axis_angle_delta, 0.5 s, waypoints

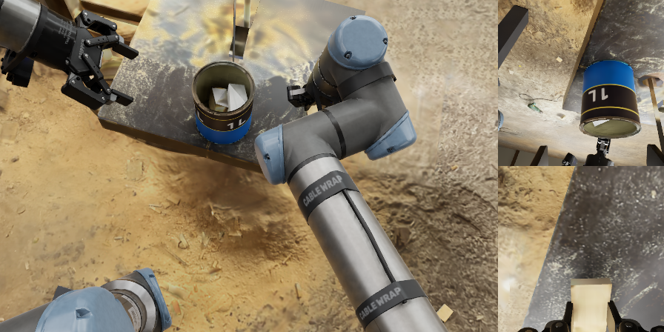R 562 -29 686, 9 5 -99, -36 93 1, 33. L 441 274 858, 8 -74 -66, 94 27 -19, 88. Camera 167 28 1586, 25 4 -97, 28 -96 4

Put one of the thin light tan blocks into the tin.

right position: -2.3 9.3 12.8; rotation: -0.52 -0.10 -0.85 7.2; gripper: 0.0
left position: 0.0 0.0 0.0; rotation: 0.10 0.95 -0.28 0.1
